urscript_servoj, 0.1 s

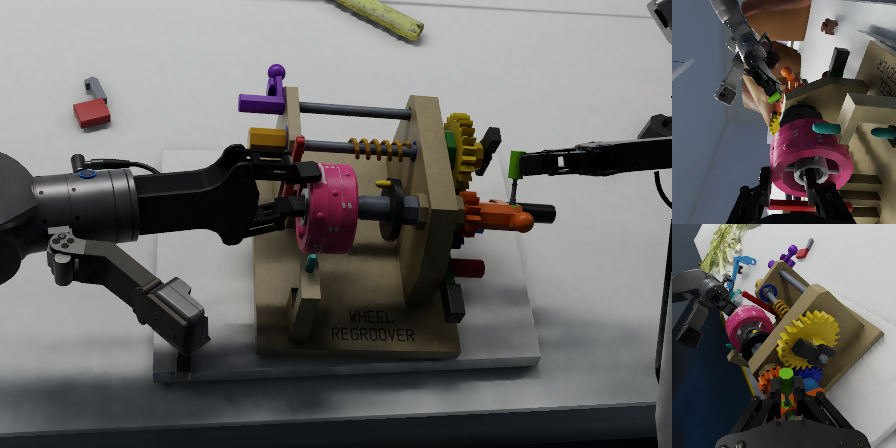R joints 82 56 -114 -74 101 19 54, 472 -146 153, 15 92 -36, 63 -37 -68, 12. L joints -67 47 108 -72 34 -45 42, 451 55 138, 16 -99 -4, -17 1 -99, 31. Camera 2 203 750, 55 -23 -81, -12 -97 19
servoj([1.4288, 0.9732, -1.9933, -1.2901, 1.7617, 0.3368, 0.9454]) # right
rq_move(213) # right
servoj([-1.1737, 0.8171, 1.8860, -1.2606, 0.5861, -0.7858, 0.7269]) # left
rq_move(146) # left

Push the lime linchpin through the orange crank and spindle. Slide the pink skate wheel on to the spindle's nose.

servoj([1.4283, 0.9737, -1.9946, -1.2935, 1.7589, 0.3393, 0.9426]) # right
rq_move(255) # right
rq_move(162) # left
